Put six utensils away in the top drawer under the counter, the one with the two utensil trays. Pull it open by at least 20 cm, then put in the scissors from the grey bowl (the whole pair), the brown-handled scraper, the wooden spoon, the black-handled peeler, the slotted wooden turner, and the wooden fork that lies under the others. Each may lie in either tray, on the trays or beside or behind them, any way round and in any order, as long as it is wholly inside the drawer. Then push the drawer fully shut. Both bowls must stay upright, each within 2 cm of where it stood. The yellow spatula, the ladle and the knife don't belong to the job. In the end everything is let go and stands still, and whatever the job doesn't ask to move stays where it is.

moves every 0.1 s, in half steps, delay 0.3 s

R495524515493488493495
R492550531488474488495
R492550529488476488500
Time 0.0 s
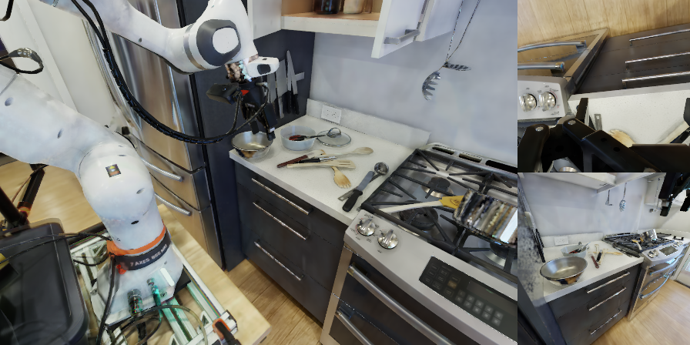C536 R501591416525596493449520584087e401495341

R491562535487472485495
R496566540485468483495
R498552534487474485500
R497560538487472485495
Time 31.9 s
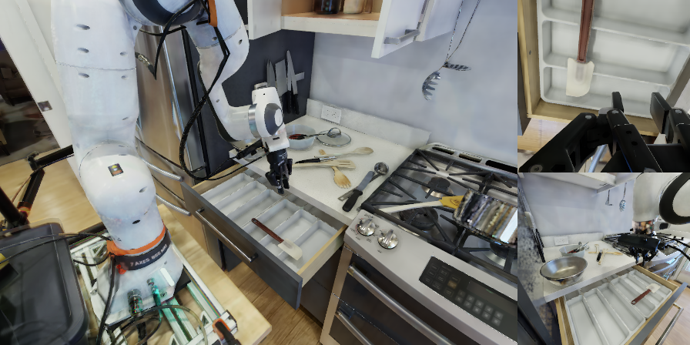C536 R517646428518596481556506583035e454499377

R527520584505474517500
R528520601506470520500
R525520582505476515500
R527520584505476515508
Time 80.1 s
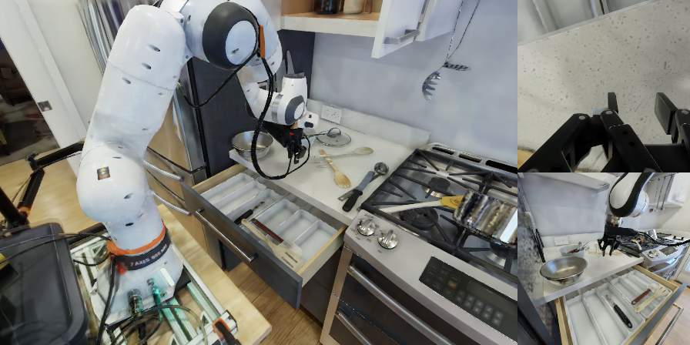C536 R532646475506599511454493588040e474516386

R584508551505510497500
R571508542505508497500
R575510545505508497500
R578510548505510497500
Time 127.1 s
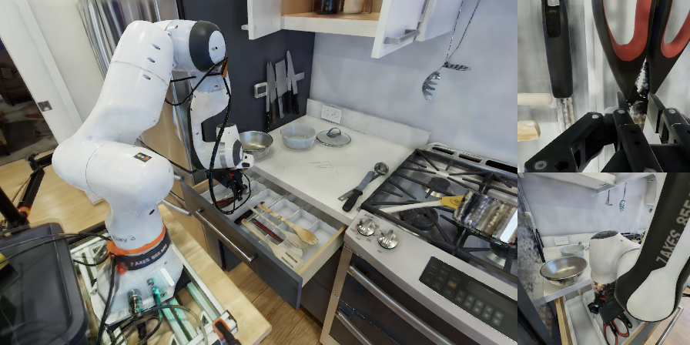C536 R470691466507600497432507573023e452528416

R481514503498494500490
R481506503498494500490
R481502503
R481498503
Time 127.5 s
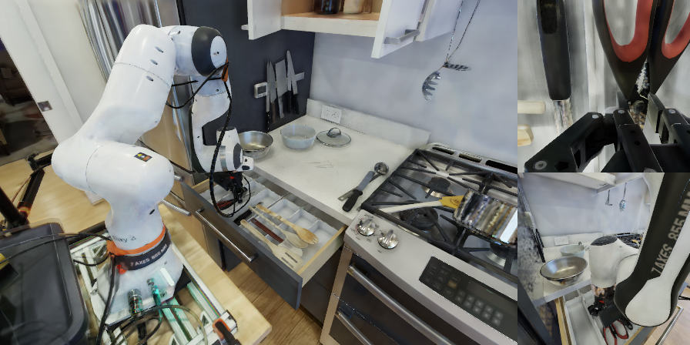C536 R470694466506600497432507573023e452530418

R481498503
R484498501
R486498499
R488498498
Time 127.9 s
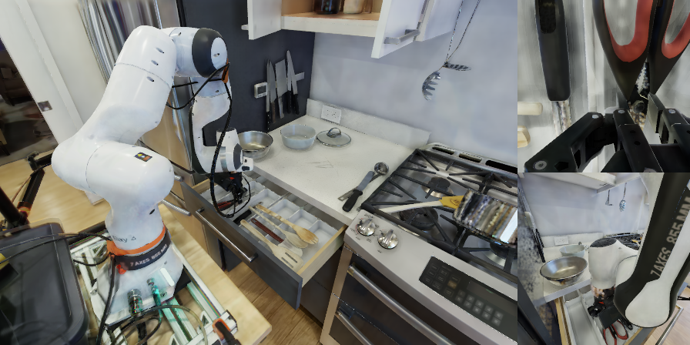C536 R470695466507600497432507573023e452531418

R491500496
R493500495
R493500495
R493500495
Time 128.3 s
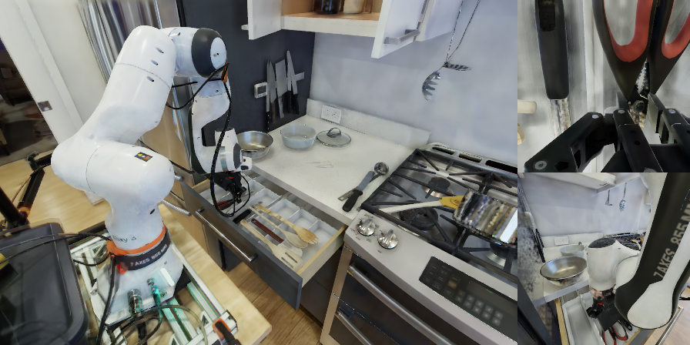C536 R469695467507600497430507571023e452531418

R495500495
R497498495
R499498496
hold
hold
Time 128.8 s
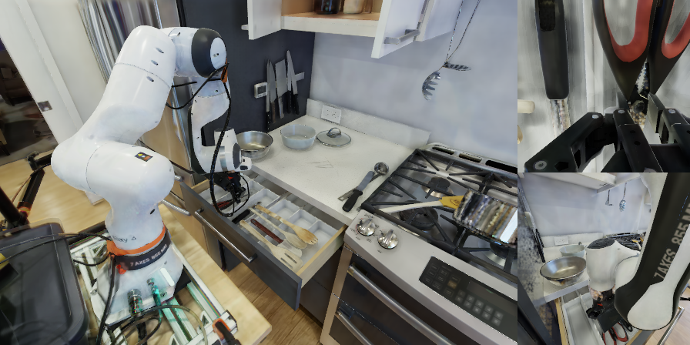C536 R468695466507600497430507571023e451531418

hold
R500498498500500502514
R500496498500500502514
R500496498500500502514
R504494499502500500508
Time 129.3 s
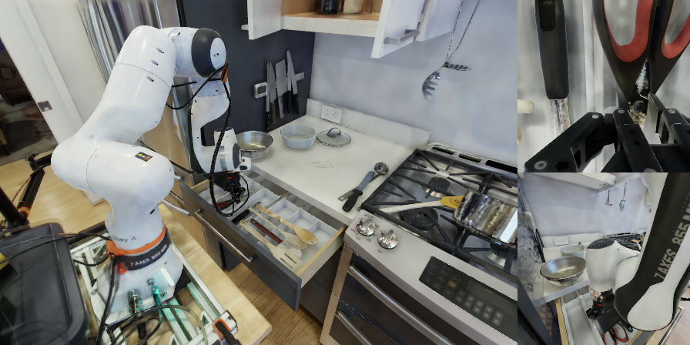C536 R468695466507600496430507571023e451531418

R507456493
R507420487
R502376478502500500500
R498346469
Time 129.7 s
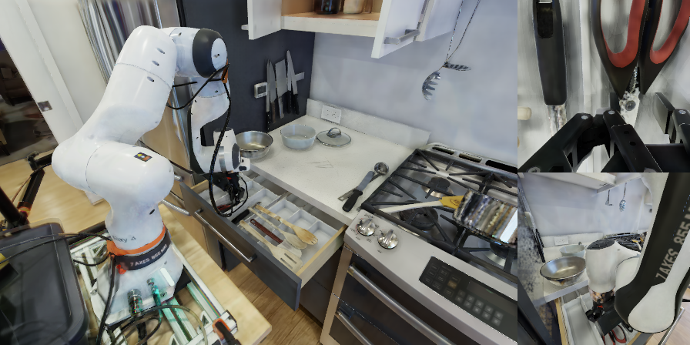C536 R466695466506600496430507571037e452530417

R489340441500498502500
R482348413497498504500
R475390395497498506500
R472428391499498506500
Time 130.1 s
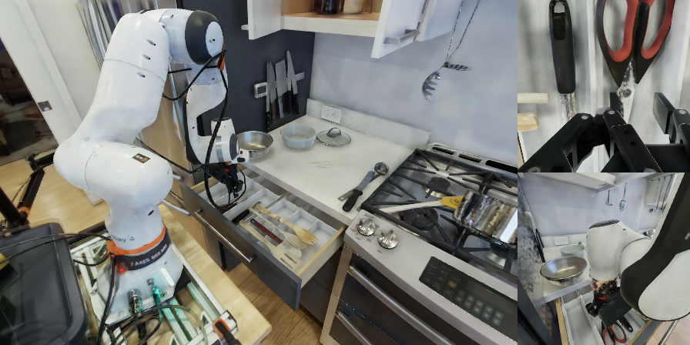C536 R465681464505600496431506572037e451520409

R472456393499498506500
R478474423501498506500
R481482431503498505500
R482486435505498505500
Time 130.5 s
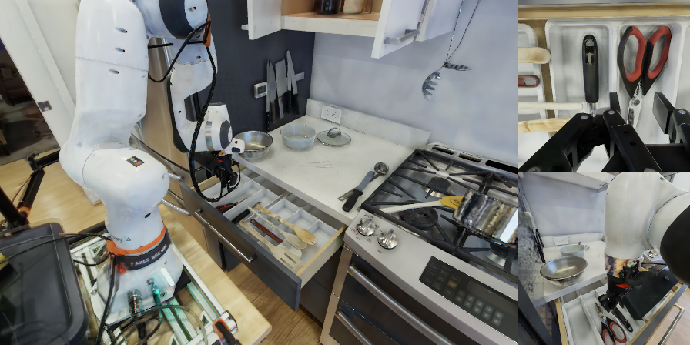C536 R461666450503600494431506572037e448505394

R479490427507498505500
R484490444507498505500
R485488442507498505500
R485486440507498503500
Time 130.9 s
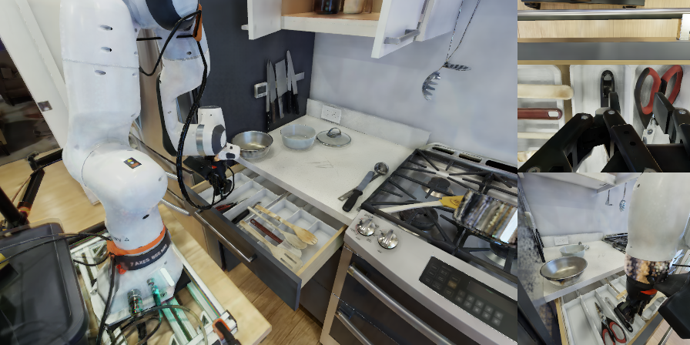C536 R456665437500600491431507572037e445501388

R483488432507498503500
R490488447508500501500
R488492445508500501500
R489498443507500503500
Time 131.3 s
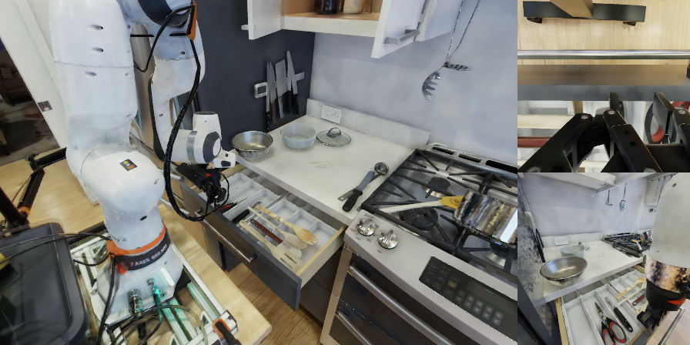C536 R452665425497599490430505571037e444499384

R486504434507498503500
R493504452508498501500
R500528469508498501500
R505552483508500501500
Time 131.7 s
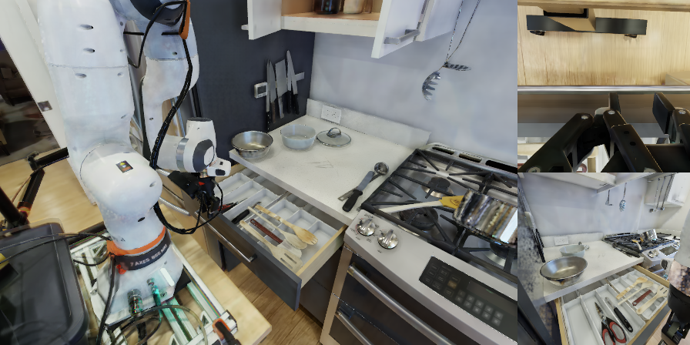C536 R447665413494599489430504572037e443497380

R502574490506502503500
R498574498
R503576505
R515574515
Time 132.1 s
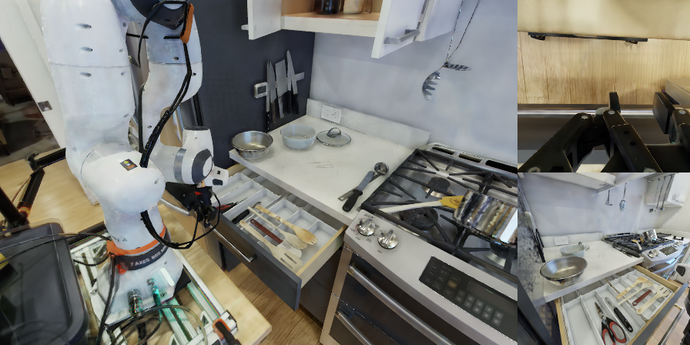C536 R446668405493599491429502571037e445499383

R522570523
R526564523
R526558523
R526550521
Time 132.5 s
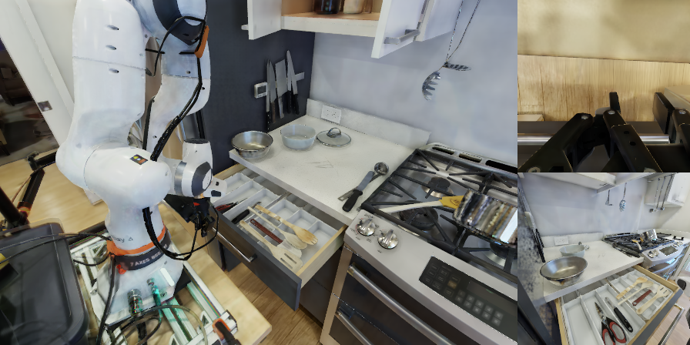C536 R443677403490599490429500570037e449507395

R526544521
R528538522505502495500
R528536522505502495500
R529536520505502495500
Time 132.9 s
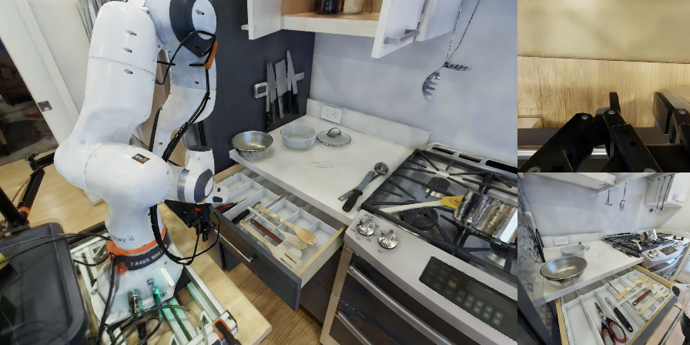C536 R443683403489599490429500571037e451514403

R529532520505500495500
R527526517503500494500
R527520517503500494500
R527516519505500495500
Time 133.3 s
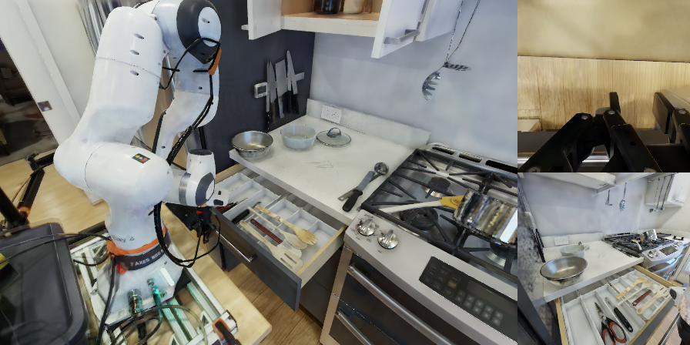C536 R443686404489599490430499571037e453517407

R527514517505500495500
R527514517505500495500
R524512515503500494500
R517510509
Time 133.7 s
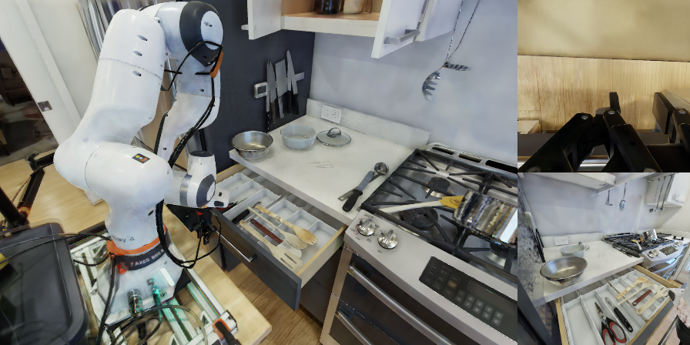C536 R443687404489599490430499571037e453519408

R507506503
hold
hold
hold
